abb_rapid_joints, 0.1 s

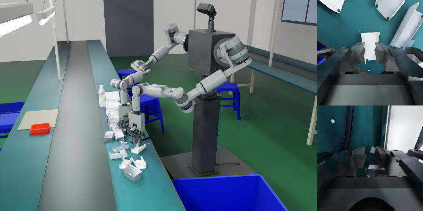R joints 155 -94 -115 -28 28 86 -52, 505 -116 19, -1 0 -100, 100 -9 -1, 23. L joints 29 91 -25 -52 -56 82 -103, 491 131 54, 0 0 -100, 63 -78 0, 23. Camera 924 1745 915, -31 -89 -34, -94 33 0
T_ROB_R: MoveAbsJ [154.6,-93.8,-114.7,-27.7,27.9,86.3,-52.4], vmax, fine, tool0;
T_ROB_R: g_MoveTo 22.7;
T_ROB_L: MoveAbsJ [29.2,91.4,-24.9,-51.8,-55.5,81.6,-103.1], vmax, fine, tool0;
T_ROB_L: g_MoveTo 22.9;

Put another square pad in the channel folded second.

T_ROB_R: MoveAbsJ [154.8,-94.0,-114.8,-27.5,27.7,86.0,-52.3], vmax, fine, tool0;
T_ROB_R: g_MoveTo 24.0;
T_ROB_L: MoveAbsJ [29.0,91.4,-24.9,-51.9,-55.5,81.6,-103.1], vmax, fine, tool0;
T_ROB_L: g_MoveTo 24.0;
